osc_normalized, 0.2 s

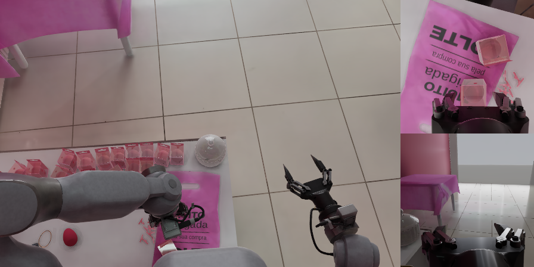R 417 -328 145, 94 24 -26, 25 -97 1, 88. L 292 57 43, 0 0 -100, -27 96 0, 69. Camera 53 -24 1116, 44 -2 -90, -6 -100 -1

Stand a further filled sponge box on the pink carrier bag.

[0.000, 0.000, 0.000, 0.000, 0.000, 0.000, -1.00, -0.002, 0.002, 0.049, 0.000, 0.000, 0.000, -0.60]
